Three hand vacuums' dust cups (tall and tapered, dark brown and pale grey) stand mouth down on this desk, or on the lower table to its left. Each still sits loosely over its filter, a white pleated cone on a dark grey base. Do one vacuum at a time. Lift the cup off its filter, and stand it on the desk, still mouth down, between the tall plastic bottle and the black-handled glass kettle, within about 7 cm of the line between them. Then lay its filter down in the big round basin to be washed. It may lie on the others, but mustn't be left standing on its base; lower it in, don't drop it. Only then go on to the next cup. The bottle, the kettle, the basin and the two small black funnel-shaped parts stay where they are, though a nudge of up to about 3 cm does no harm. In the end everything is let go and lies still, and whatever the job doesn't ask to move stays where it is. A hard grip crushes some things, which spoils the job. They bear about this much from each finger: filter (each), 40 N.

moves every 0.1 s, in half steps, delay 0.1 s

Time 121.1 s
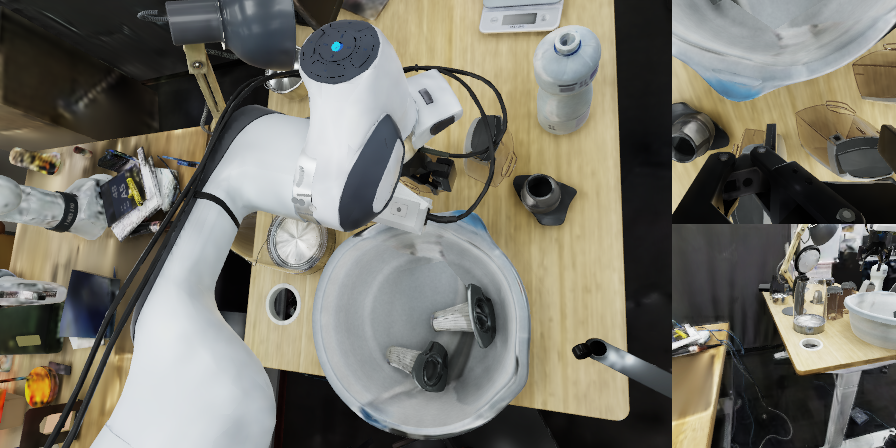C562 R459660296490599496406492534077e439566186

R431496431508500498500
R432498433508498498500
R431498437510498497500
R430500440510498497500
R428500440510500497500
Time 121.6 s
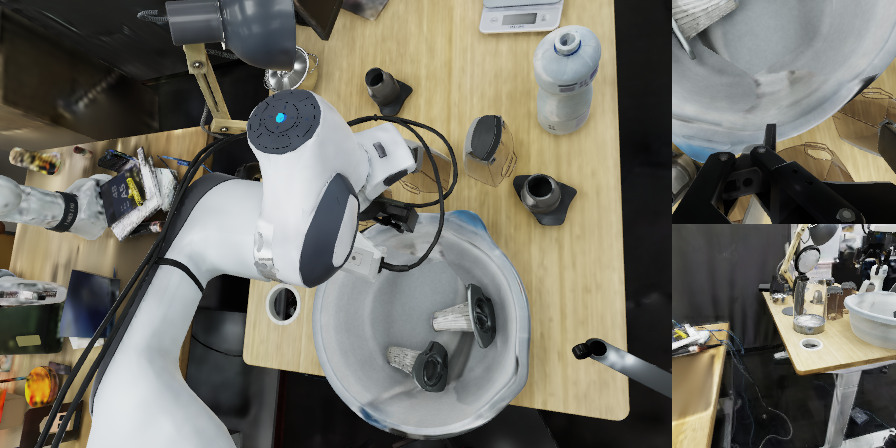C562 R446662283490599495406492534077e439559174

R426500443510500497500
R425500445510498497500
R426500449512498498500
R427500451512498498500
R427500453512500498500
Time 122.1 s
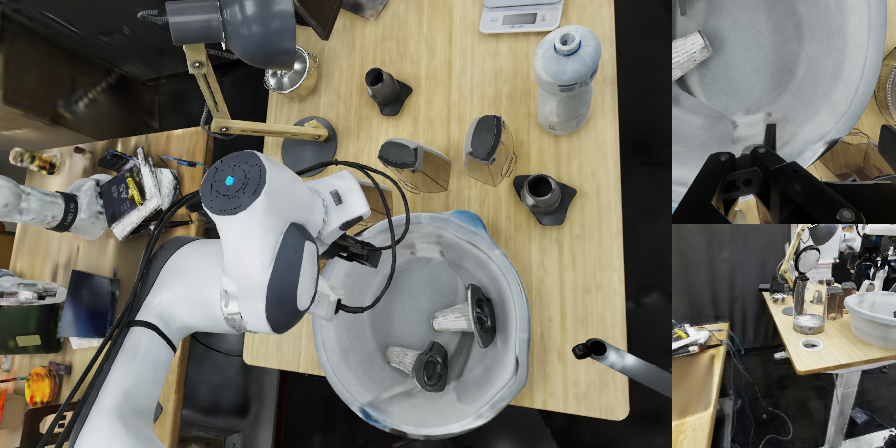C562 R430665272490599495406492534077e441555165

R425502454510500499500
R426502455510500499500
R425504458508500500500
R425504460506502500500
R426504464504502501500
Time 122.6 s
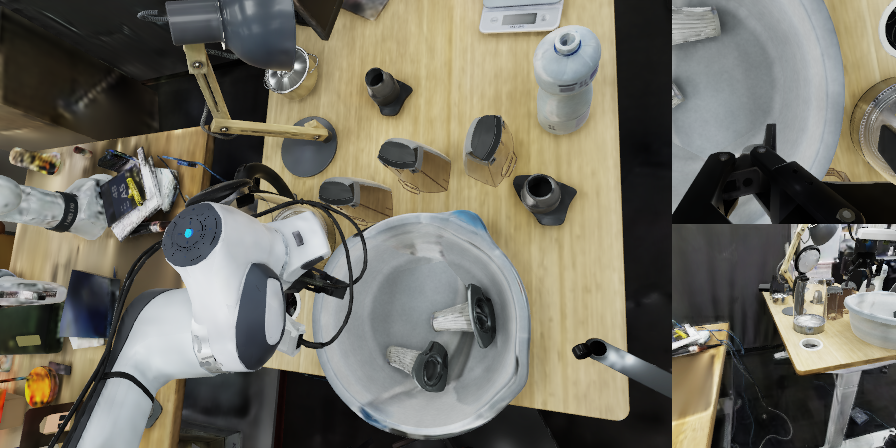C562 R415668261490599493407493535077e442553159

R425506466501506502500
R421508467499510502500
R419508468495514506500
R415510469493516506500
R414512470492518507500
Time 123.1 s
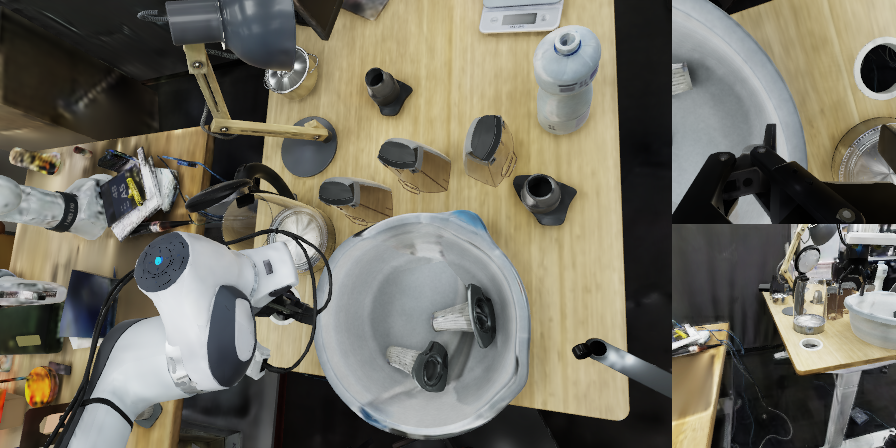C562 R401672251488599488409494540077e440553158

R414516472490518507500
R414520472488518508500
R414522472488516508500
R415524474488516508500
R413524474488516508500
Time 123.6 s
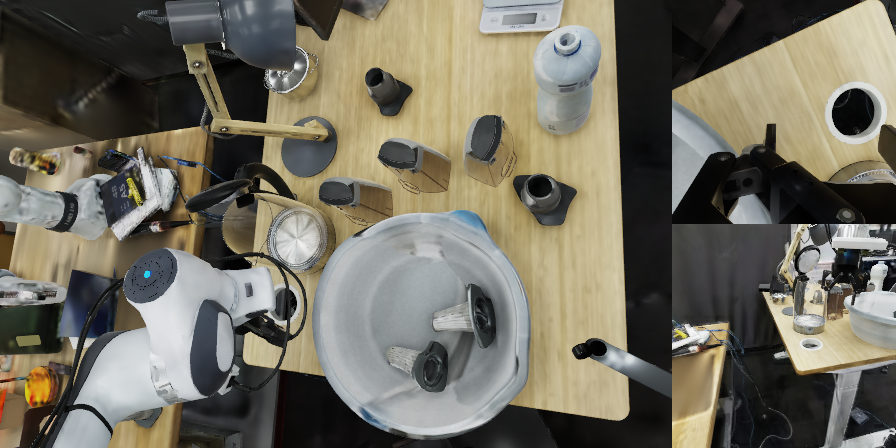C562 R385676242481596480414494550077e436554159

R411524475488518508500
R410522477488518508500
R409522482488518508500
R406524485490518507500
R405524489490518509500
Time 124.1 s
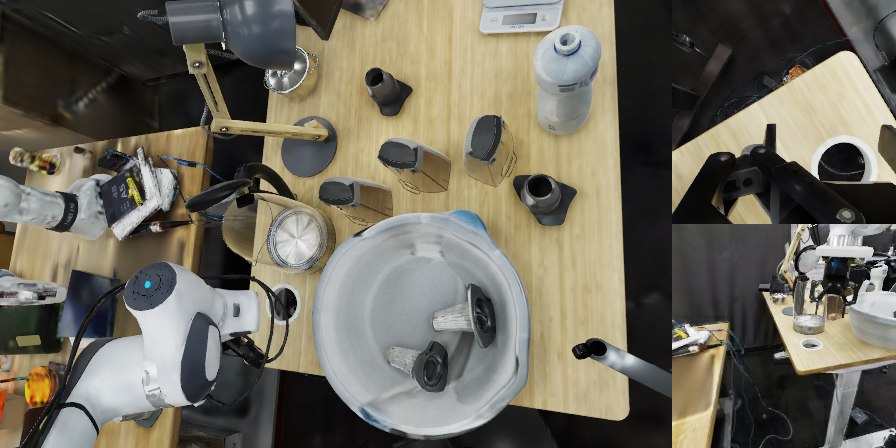C562 R370681232474592472420496560077e431555161

R402526492490518509500
R402528494493518511500
R401530497493518511500
R401532497495518510500
R399532497495518510500
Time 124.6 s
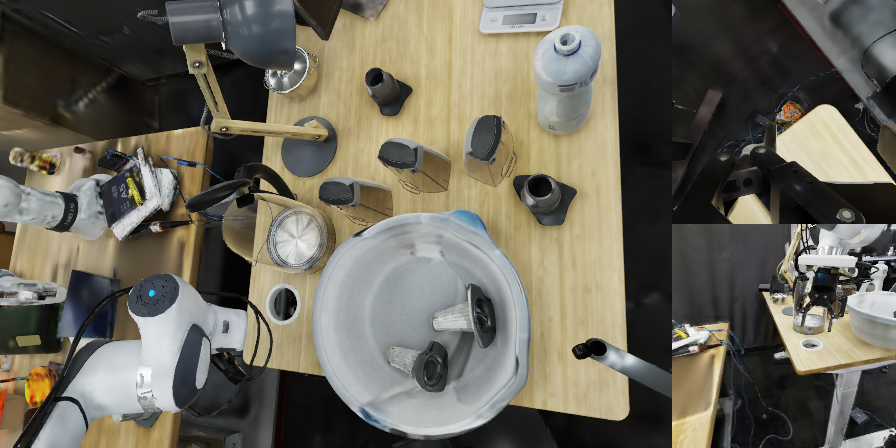C562 R354686224465587466426497568077e424558164

R399532499495520510500
R397532498493516511500
R397532498493514511500
R398534500495512512500
R396534500495508512500
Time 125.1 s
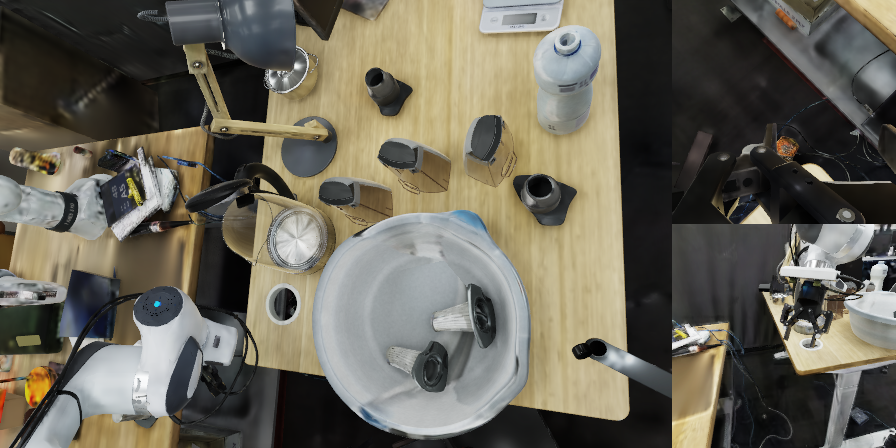C562 R337691218456581462433499574077e417562168

R396536500495506512500
R396536500496502514500
R394538501496500514500
R393538499494500516500
R393536499494500516500
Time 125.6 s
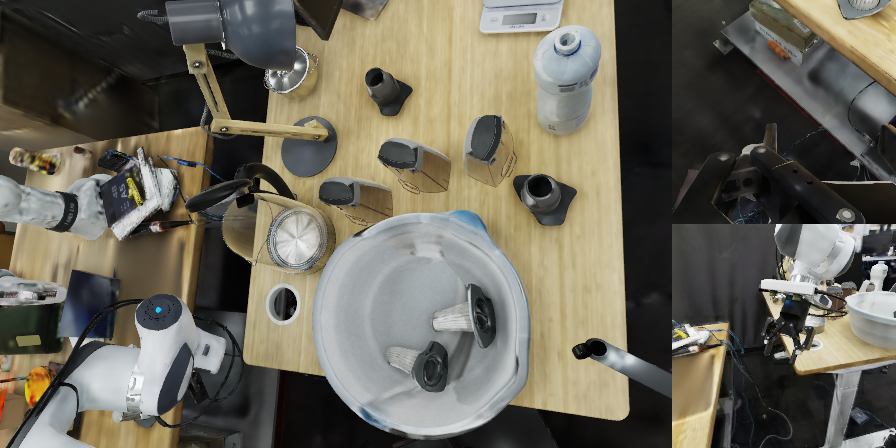C562 R321696212450575457435500576077e409567172

R393536497494500516500
R392534495493500517500
R392534495493500517500
R392534495493498517500
R389532494491498517500
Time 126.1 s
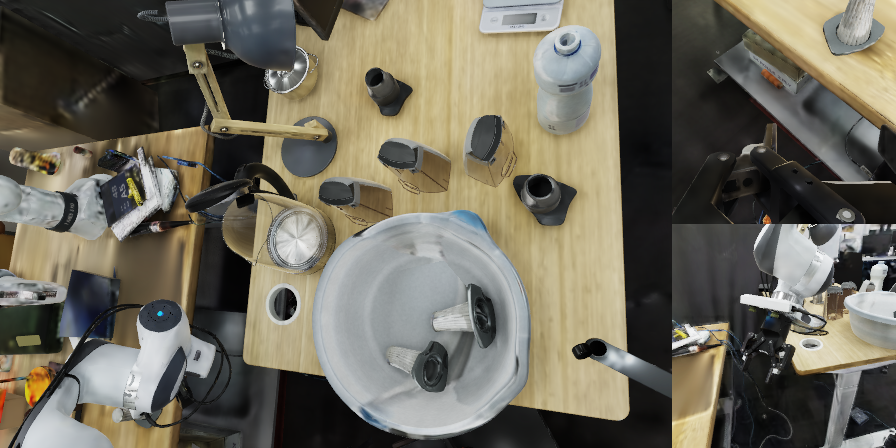C562 R305702206445568453435500576077e401576176

R389532494491498517500
R389530492489500518500
R389530492489500520500
R389530492489500520500
R389530492489500520500
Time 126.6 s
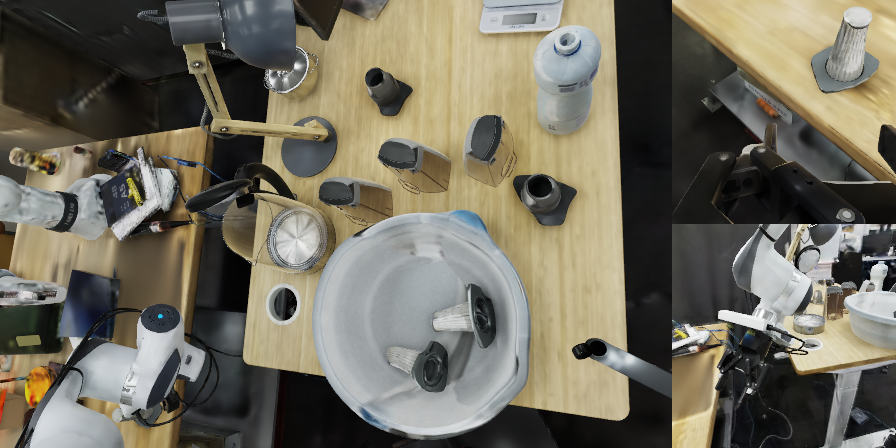C562 R288707201440560447435501576077e393586180

R389528492489500520500
R394526494491500517500
R415520503492500515500
R425518506494500514500
R431514508493502512500
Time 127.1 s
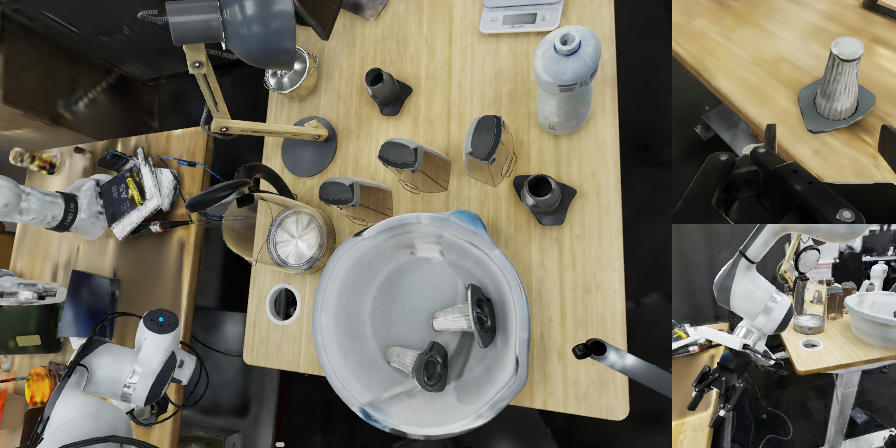C562 R273712196436552443434501575077e387597183

R438510508493502512500
R444508509495502510500
R450508509495502510500
R455506511496504507500
R460504512496504507500
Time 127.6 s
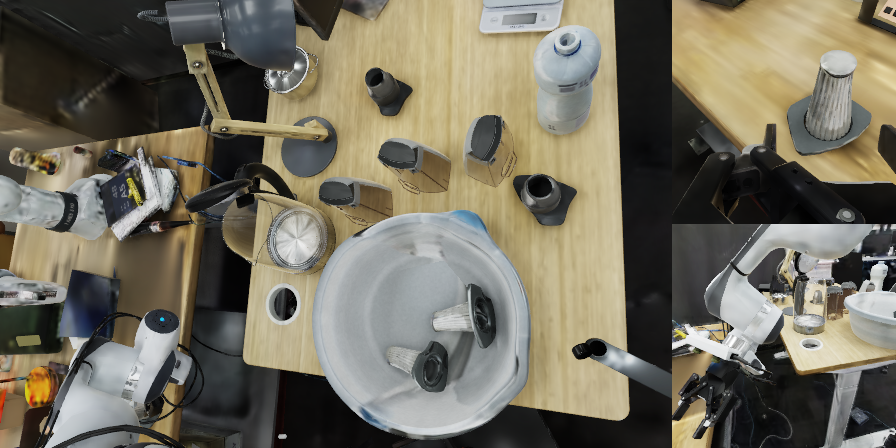C562 R266714194434548442434500575077e384604184

R464504511495504506500
R466502510495504506500
R466502510495502506500
R472502513495502506500
R477500515
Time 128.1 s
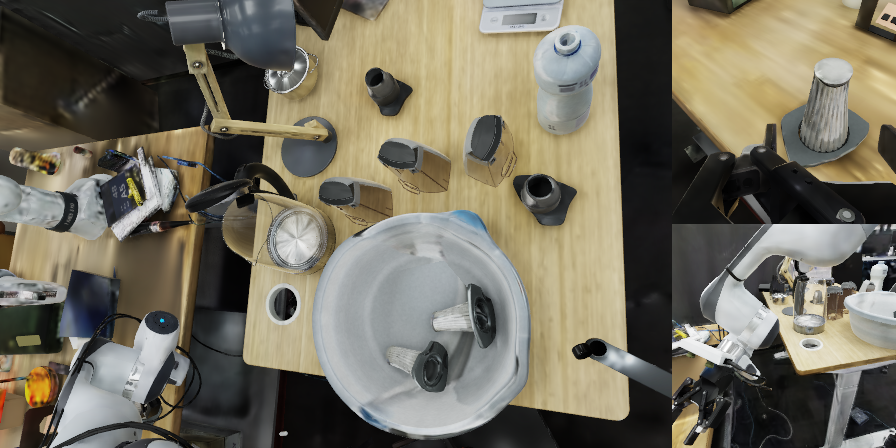C562 R262714193434546441434500575077e383607184

R482500518
R484498517
R486498517
R488498516
R489498514
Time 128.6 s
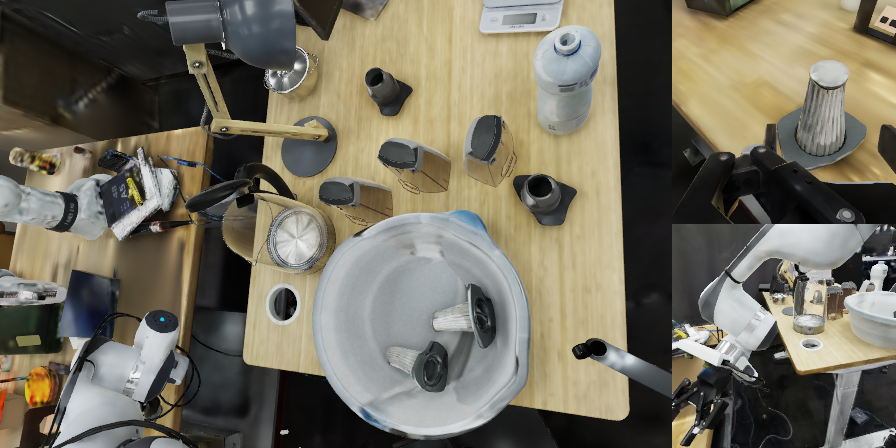C562 R261714194433545441434500575077e382609184

R493498511
R497500509
R500498506
hold
hold
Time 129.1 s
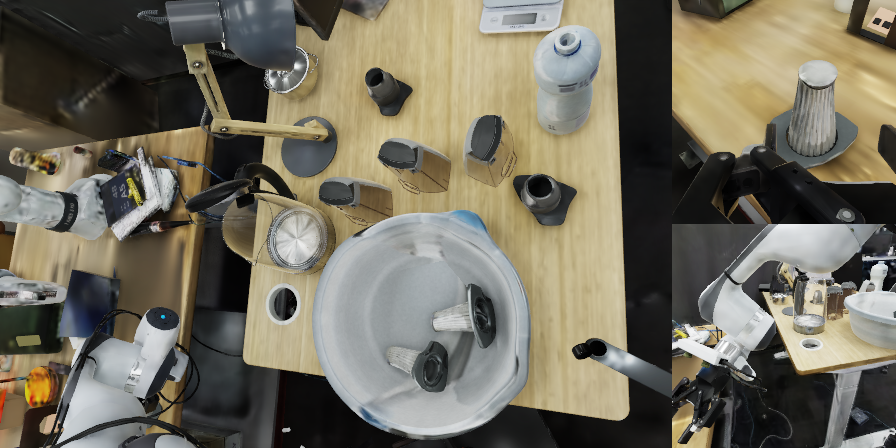C562 R260715195432544441434500576077e382611185

hold
R501498498
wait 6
R501500498
hold
R481512479
R459522460
R440534445
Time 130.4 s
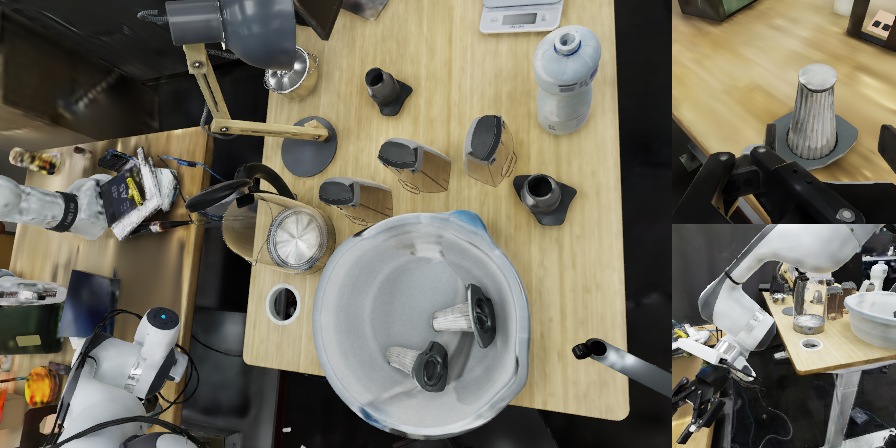C562 R259714193432543440434501575077e381612184

R429546444
R422554448505504496500
R430550463505506496500
R440544474506506498500
R456532492504506499460
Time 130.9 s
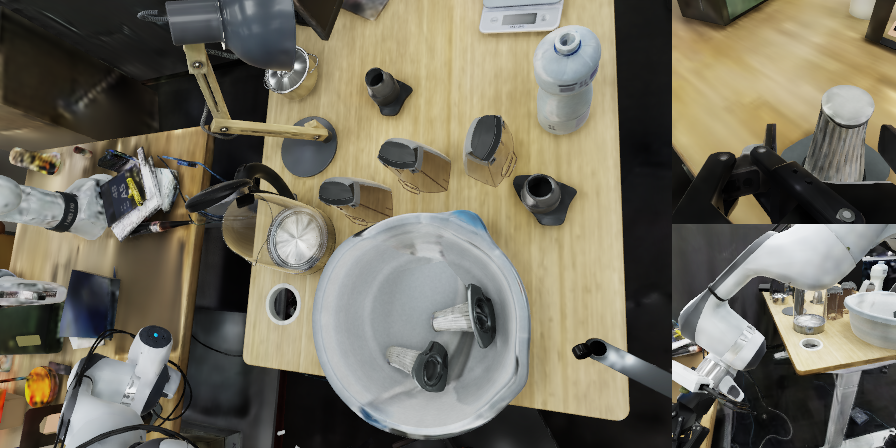C562 R250720182434543439433501574077e377618181

R468522505504506499460
R478516511504506499460
R483512512504506499463
R486512508504504499474
R485512507504504499482
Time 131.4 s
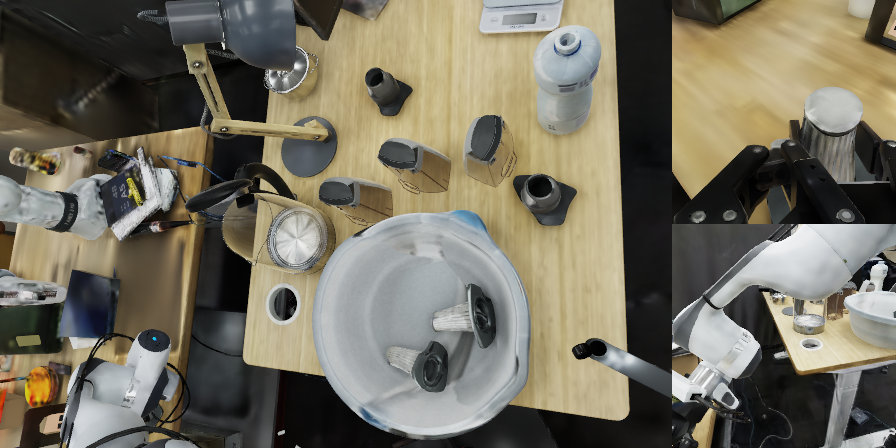C562 R247721182433543440434501575044e376622179

R489512503504504499482
R492512500504502499482
R496512499
R500512500
R502512501
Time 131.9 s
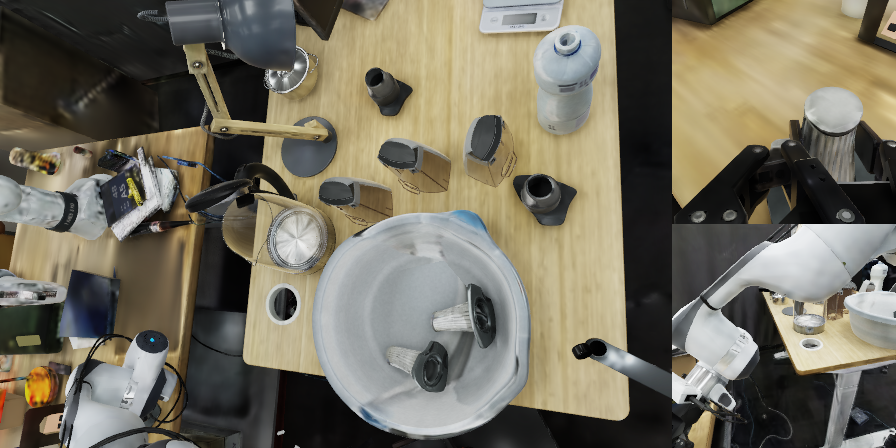C562 R245721182432543441435500576044e375623179

R504512501
R504498501
R504482501
R504438501
R506392500
R508394500
R515410493
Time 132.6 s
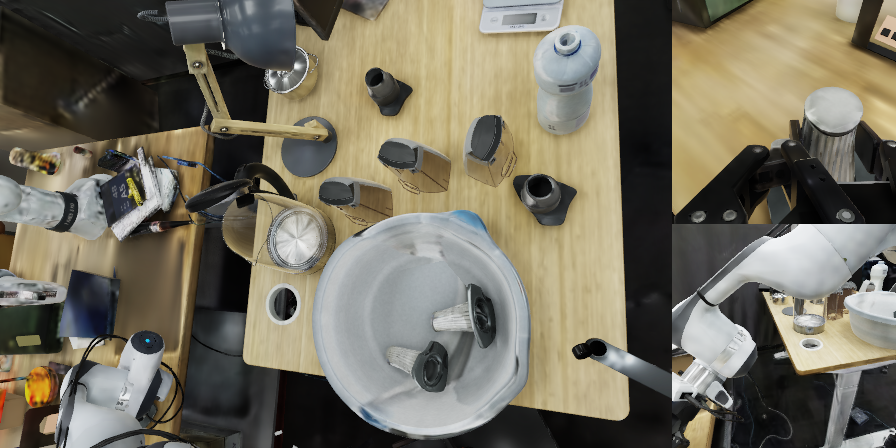C562 R243715183431543443436498577044e375621178

R524442491
R528466487498496494490
R528476489498496494490
R524474491
R523474493
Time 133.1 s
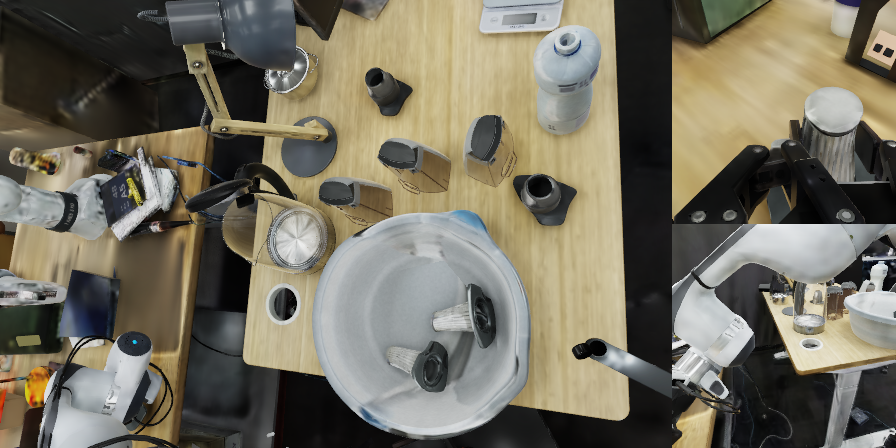C562 R243710183431544443436499577044e376616178

R521478494
R519488494
R515498493
R508504493
R503506495
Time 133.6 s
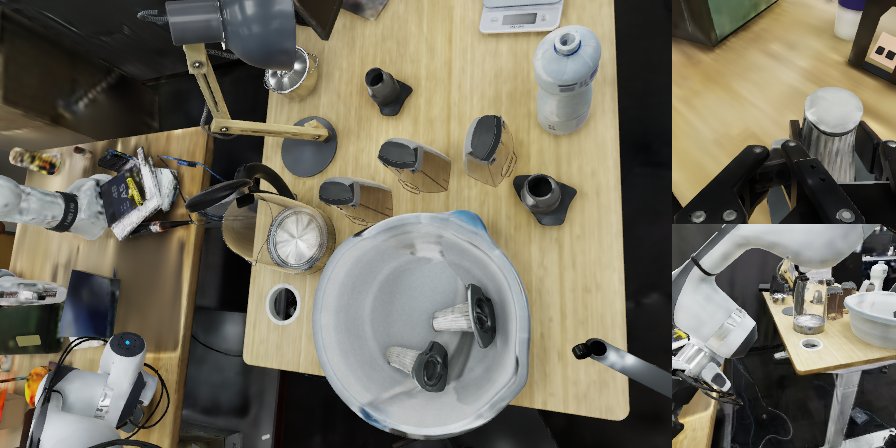C562 R246707183432546442435500576044e377611178

R499504496
R496500499
R494500500
R494500502
R494500502
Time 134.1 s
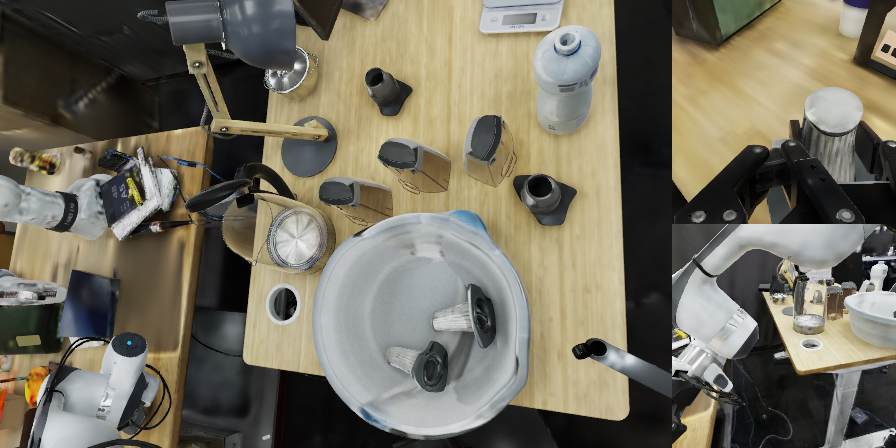C562 R246707182433545441435501576044e377611178

R493500504
R493502504
R492502502
R494504502
R496504501
R496504501
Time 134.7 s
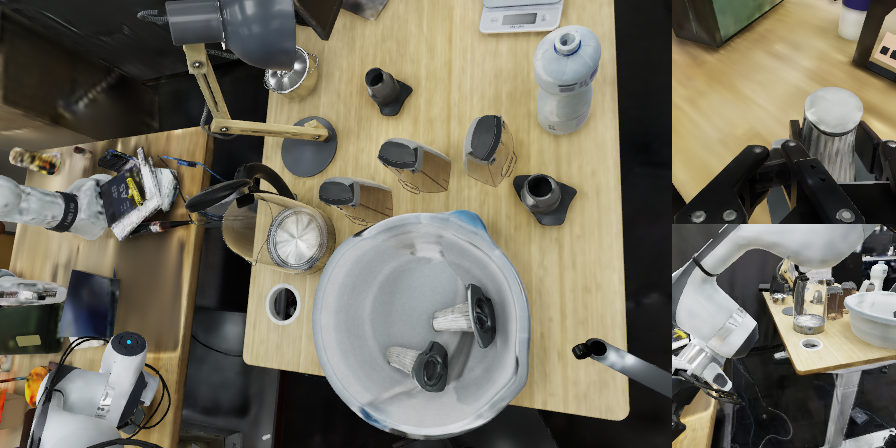C562 R246707182433545441435500576044e377611178

R498504499
R498502499
hold
hold
hold
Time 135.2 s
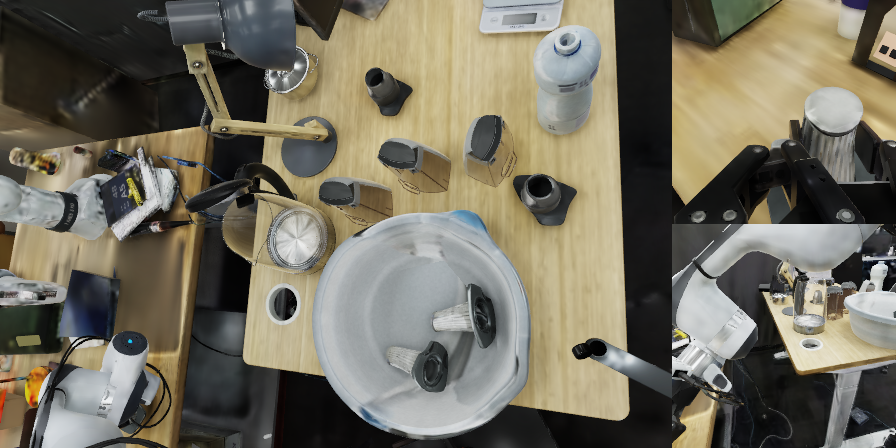C562 R246708182432545441435500576044e378611178

hold
R502498499
R506498500
R535490510507500494490
R560484519511500486490
R586476528515502481490
R607466535518502478490
R617460536519504473490
R623460534521506473490
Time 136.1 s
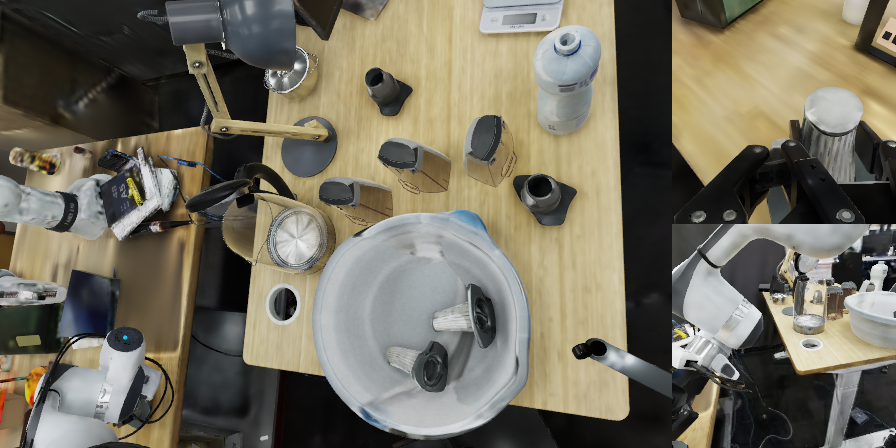C562 R255706187437553443433499574044e380603178

R624460531520506471490
R626462529522508470490
R625462527523508472490
R625462527523510472490
R622460524523512472490
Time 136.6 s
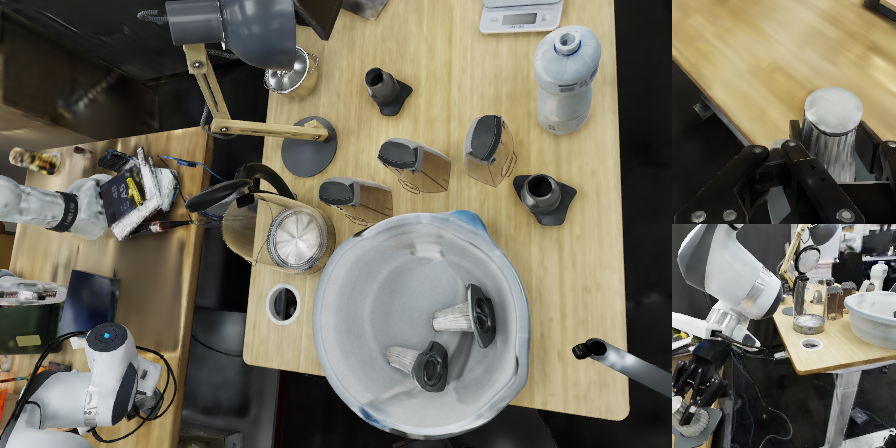C562 R272700195445567451433499574044e388588174

R620458524521514473490
R620456524521516473490
R618454525522516475490
R618454523522516475490
R616452524522516475490
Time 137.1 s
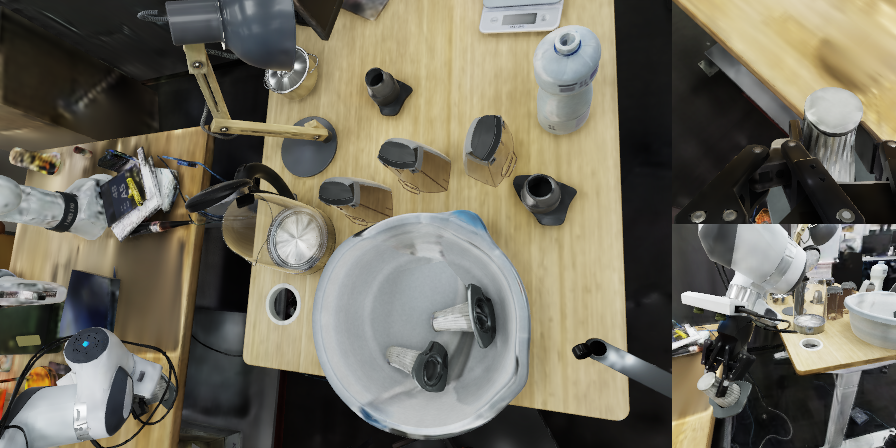C562 R289695201454580461436501577044e396575168

R615452522522516475490
R613452522522516477490
R611450521520516477490
R611448521521516479490
R609448521519516480490
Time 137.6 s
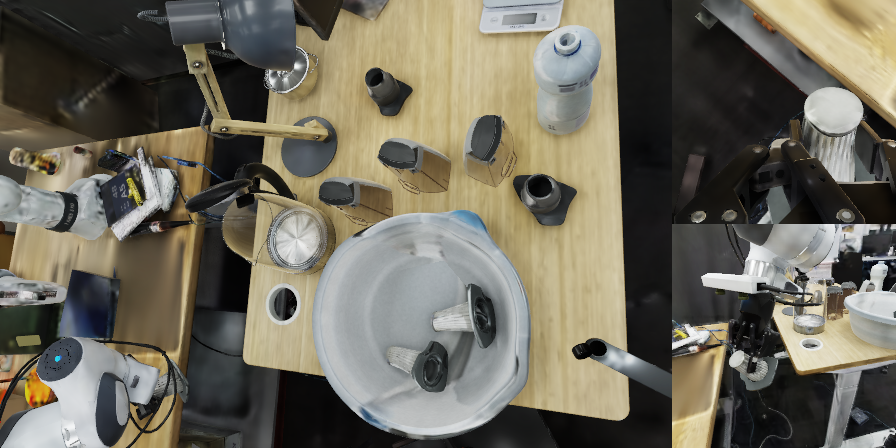C562 R306688207467590473441502581044e405566162

R606448520519516480490
R604448519519514480490
R601448517519514480490
R602448513517514480490
R602448511515512481490
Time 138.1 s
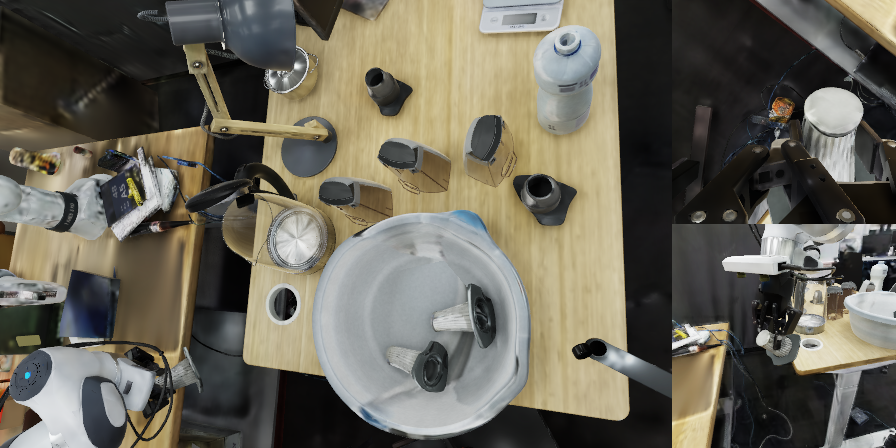C562 R323681215480597487446500584044e415559157

R603448509513512481490
R602448507513512481490
R602448507511512482490
R600448505511512480490
R600450505511510480490
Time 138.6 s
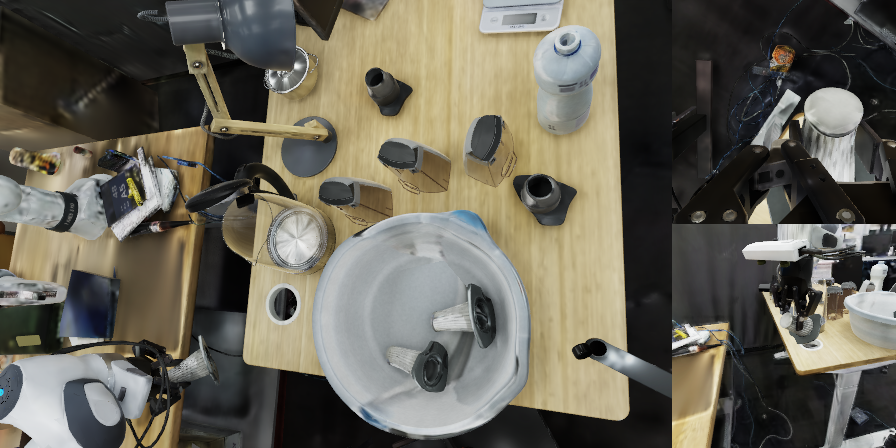C562 R341674221494600497452500588044e425555154

R598452508511510480490
R599454510511510482490
R600458512511512482490
R602460513511512480490
R600462514511510480490
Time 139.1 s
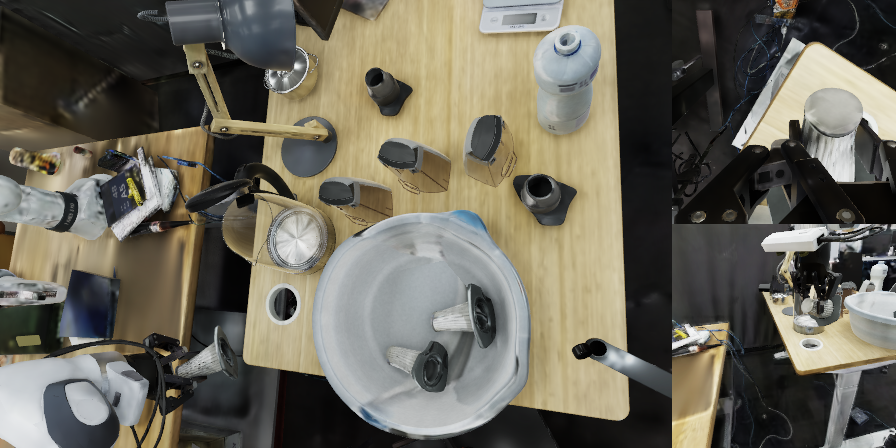C562 R358667226510599504457501590044e433553152

R600464514511510480490
R598468514511510480490
R598470512511508482490
R598476512509508487490
R598480512505508490490
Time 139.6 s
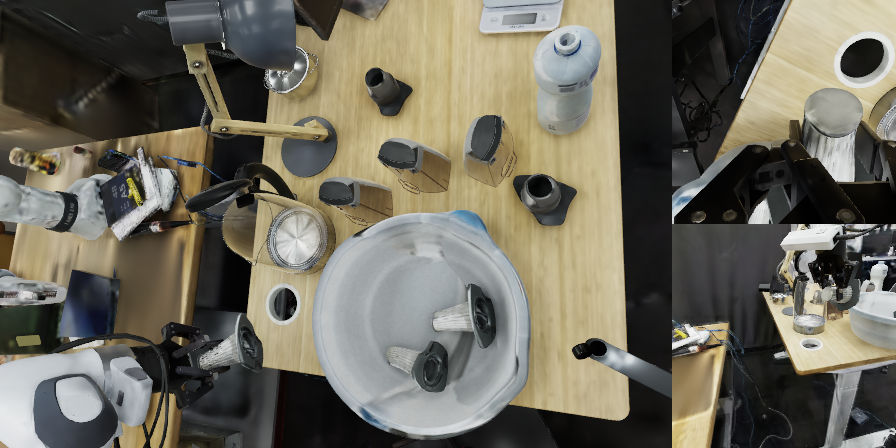C562 R376662232526596510462501593044e439552150

R598482512505508494490
R598488512504508499490
R598492512502508501490
R597496508501508504490
R595504509500506506490
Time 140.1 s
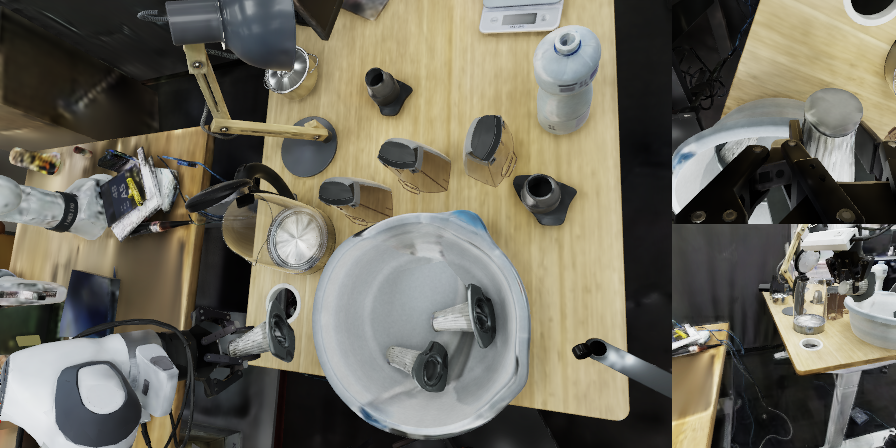C562 R394661238532594510469500595044e444551149

R591510510500504506490
R588516513500502508490
R582526515500502508490
R577534519503500510490
R574540517503500510490
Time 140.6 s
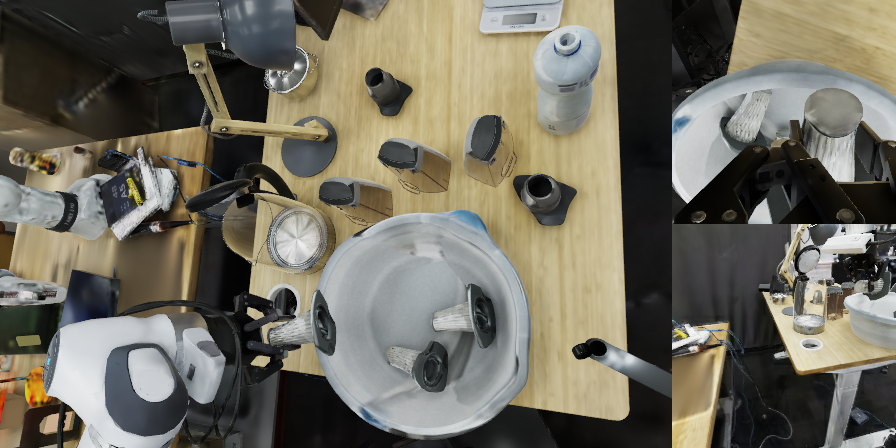C562 R412664243534594507476502597044e449551148

R568548519503500510490
R564554518503500510490
R563560521503500510490
R557570523502500508490
R553578522502500508490
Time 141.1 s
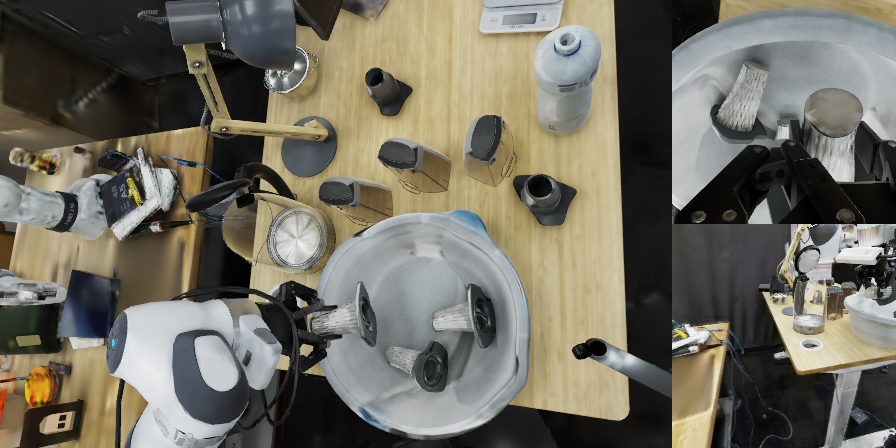C562 R427672247533594505481501598044e449551150

R549584523502500506490
R539590519502498506490
R529592519504496505490
R521588515504494505490
R512572511504492505490
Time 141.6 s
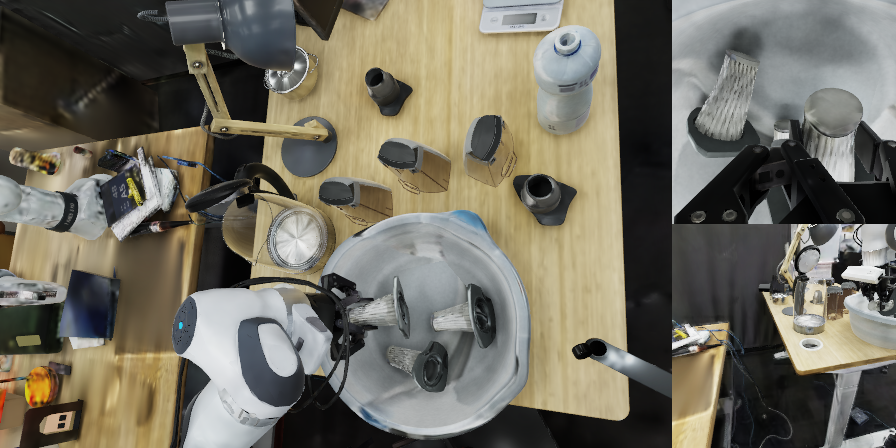C562 R436687250533594505484501599044e443553157

R504562507502492506490
R498550507502494506490
R495542504502494506490
R492536502502496508490
R490528503502496508490
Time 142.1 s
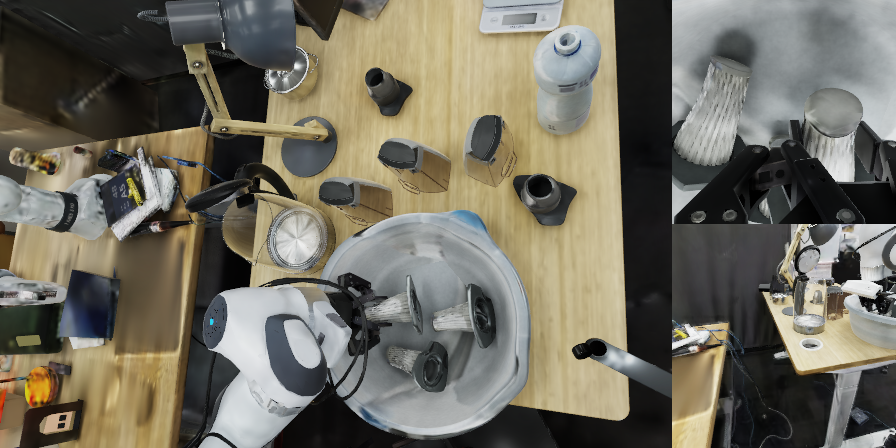C562 R438697251534594505482502598044e437555164

R490524501503496510490
R488522502503498510490
R488522502503498510490
R487520500503498510490
R487518500503498510490
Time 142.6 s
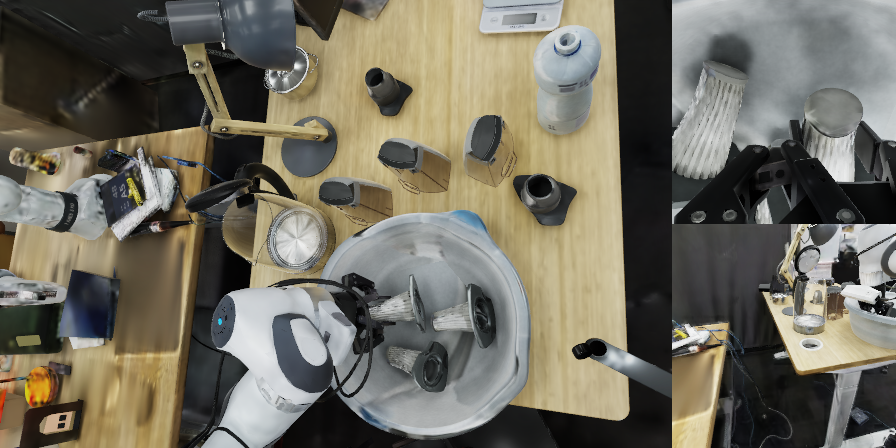C562 R438700251535594505481502598044e435556167

R487516500503498510490
R487512498503500510520
R487510498503500510520
R487508498503500510520
R487506498503500510511
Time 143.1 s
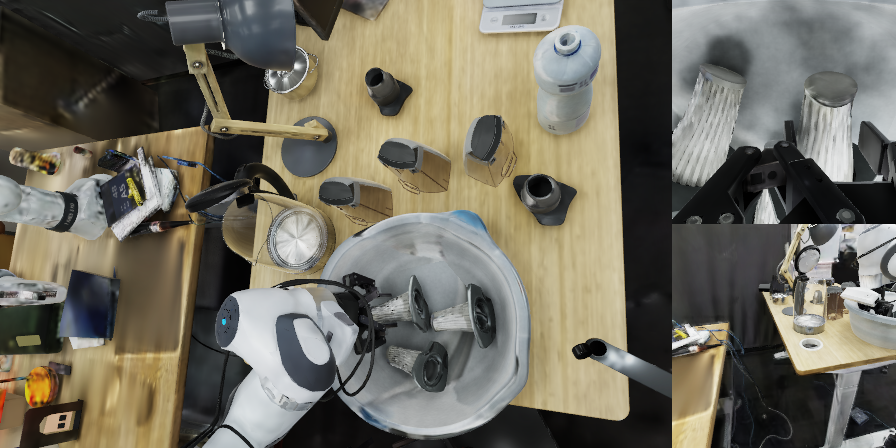C562 R438701251535594505481502598062e434557168

R487506498503500510500
R487506498503500510500
R489506497502500508500
R492504494500498506500
R494502495
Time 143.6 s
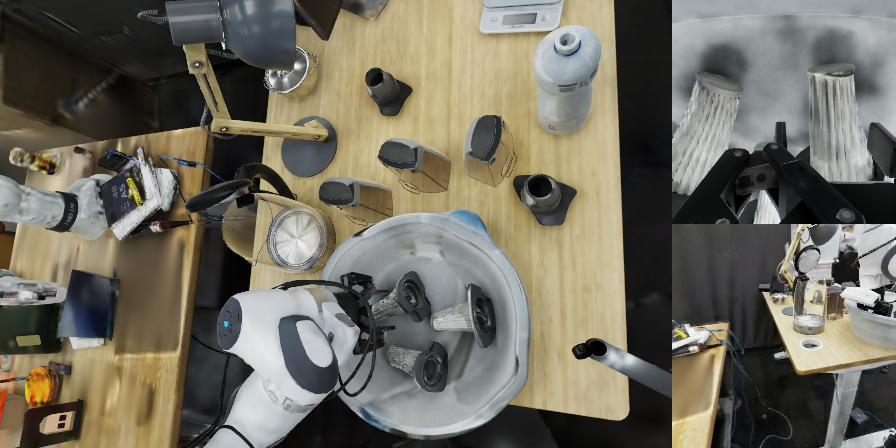C562 R437702251532595506482500598064e434557168

R497500497
R498498499
R498496499
R498496499
R498496499
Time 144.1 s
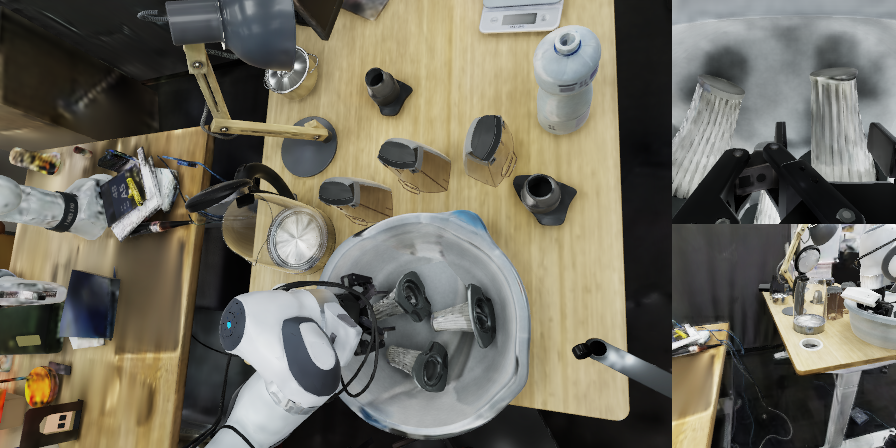C562 R437703251531595506480500598064e434557168

R499496498
R500496500
R500496500
R500496500
hold
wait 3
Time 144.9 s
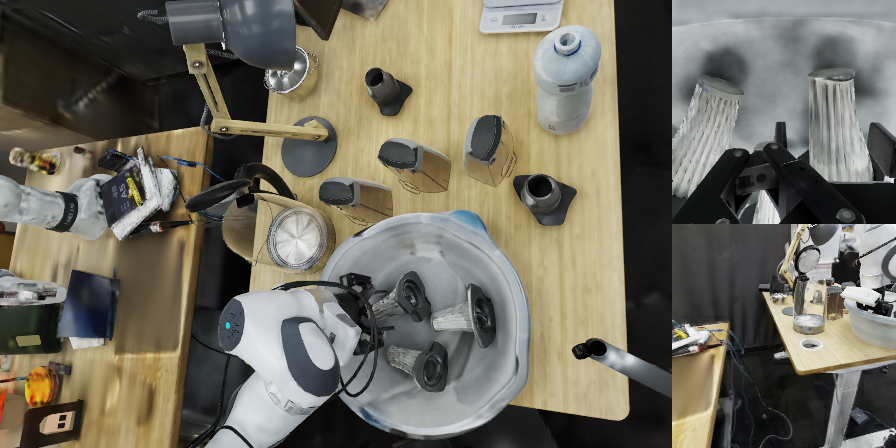C562 R436702251530595507480499598064e436556166

hold
R501474498
R501446498
R503404491
R504370486
R510352472
R518346457
R528350439
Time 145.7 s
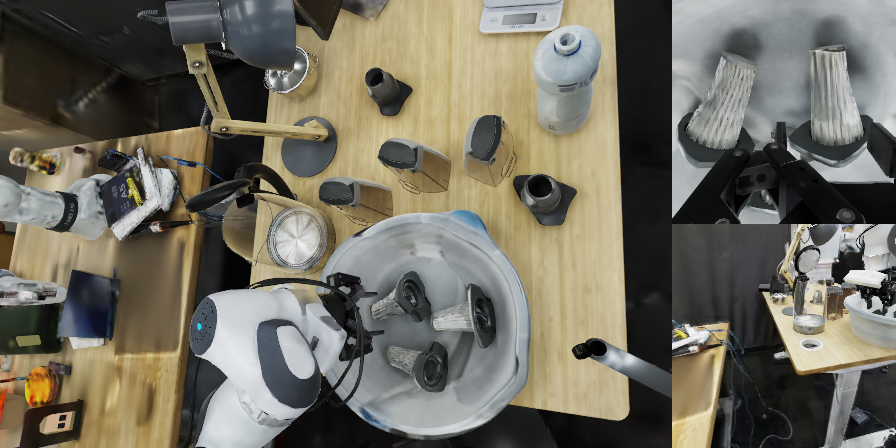C562 R437683249530595505481501598064e447553153

R534358427
R528404441
R521446460
R515480479
R512500492502500493500
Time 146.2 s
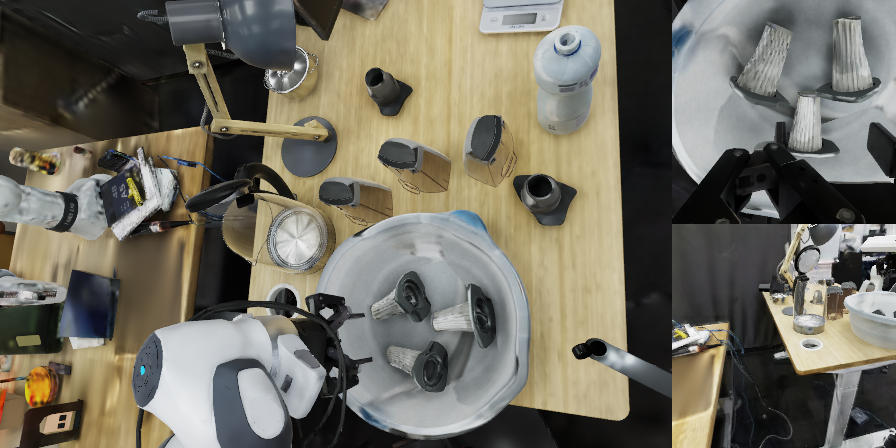C562 R440664239527596506481499598064e462552135

R511504501502500493500
R512504505502500491500
R510502505502502493500
R506502505
R503502503
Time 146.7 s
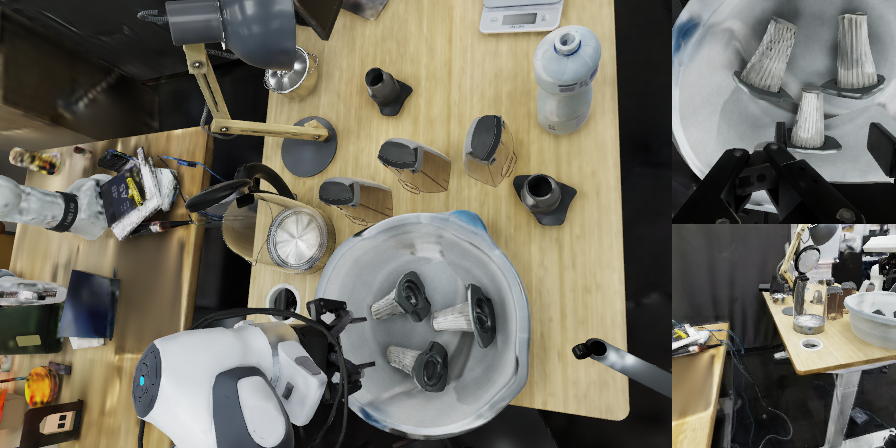C562 R441665239530595507479499598064e463552134

R501502504
hold
hold
hold
R499498504
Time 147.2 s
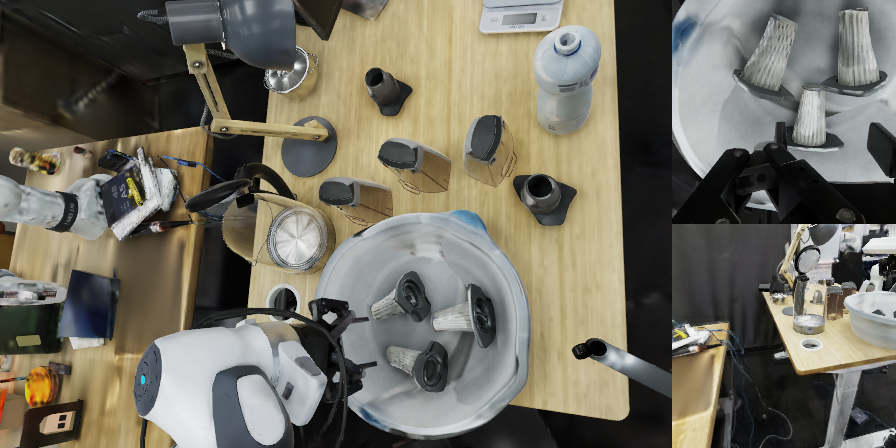C562 R441665239531595507481500598064e463552135

R499498504
R499496504
R499498504
hold
hold
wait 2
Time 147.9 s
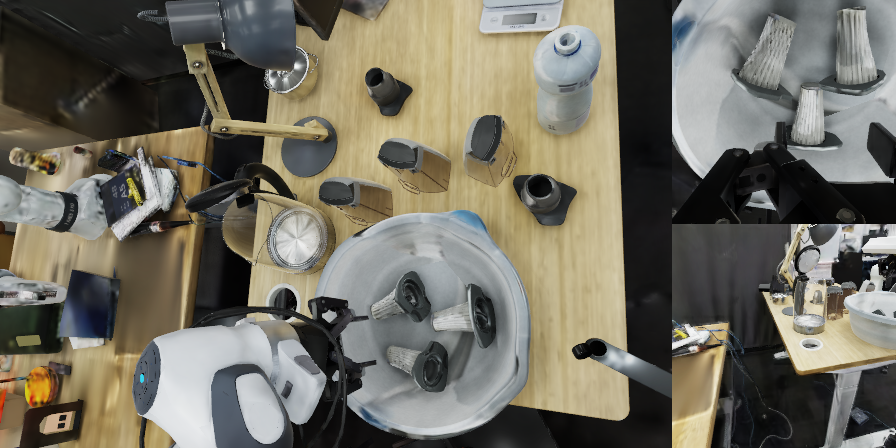C562 R441665240531595507481499598064e463552135

hold
hold
hold
hold
hold
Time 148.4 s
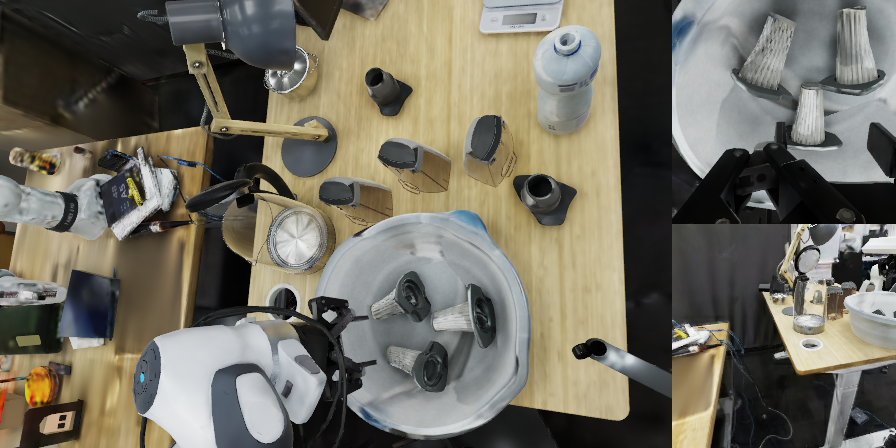C562 R441665240531595507481499598064e463552135

hold
hold
hold
hold
hold
